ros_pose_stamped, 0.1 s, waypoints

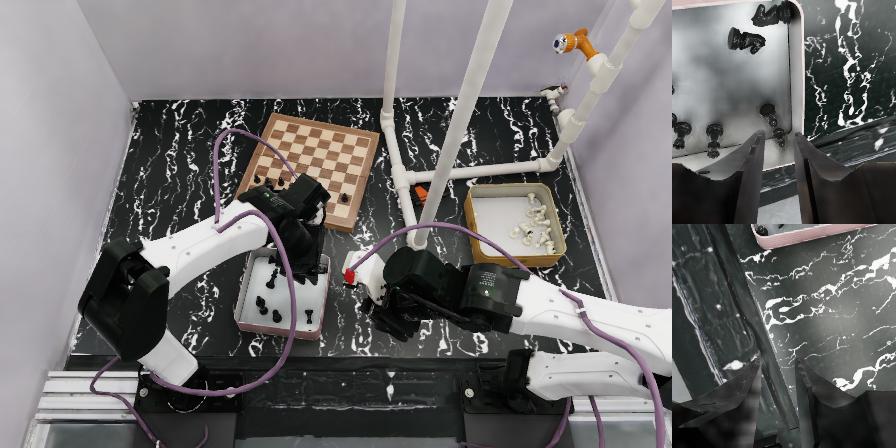R 97 -48 167, 21 59 -78, 94 -34 0, 25. L 203 83 100, 14 -24 -96, -19 -96 21, 21. Camera -188 22 969, 51 1 -86, 1 -100 -1
right_pose: {position: {x: 0.0972, y: -0.0484, z: 0.1672}, orientation: {x: -0.770, y: -0.543, z: -0.274, w: 0.193}}
right_gripper: {position: 0.0252}
left_pose: {position: {x: 0.2030, y: 0.0832, z: 0.0997}, orientation: {x: 0.986, y: -0.088, z: 0.079, w: 0.116}}
left_gripper: {position: 0.0210}

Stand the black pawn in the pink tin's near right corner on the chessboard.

right_pose: {position: {x: 0.0974, y: -0.0486, z: 0.1675}, orientation: {x: -0.768, y: -0.545, z: -0.276, w: 0.194}}
right_gripper: {position: 0.0246}
left_pose: {position: {x: 0.1772, y: 0.0881, z: 0.0947}, orientation: {x: 0.992, y: -0.073, z: 0.021, w: 0.096}}
left_gripper: {position: 0.0214}
